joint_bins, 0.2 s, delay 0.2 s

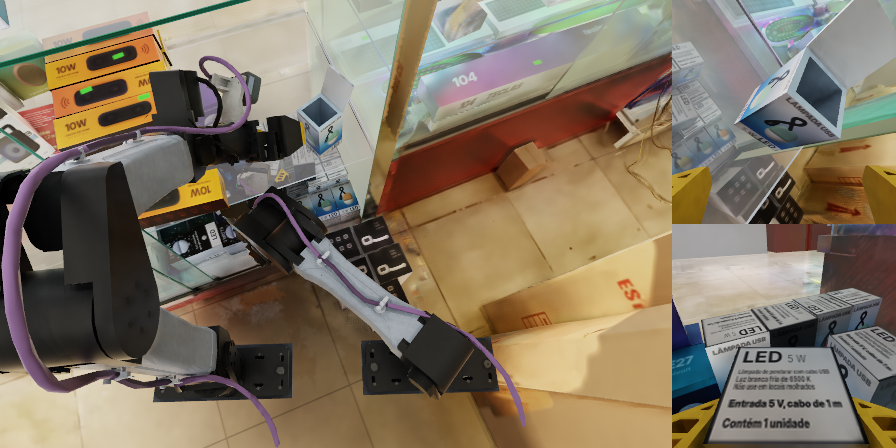R joints 48 189 107 67 57 11, 461 140 287, 97 -18 -14, -18 -98 3, 60. L joints 5 95 46 -3 47 -4, 373 69 574, 48 -69 -54, -34 -71 61, 86. Camera 8 -5 1116, 35 -2 -94, -3 -100 1

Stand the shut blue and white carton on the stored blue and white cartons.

128 135 137 126 128 128 157 128 128 128 128 128 128 238
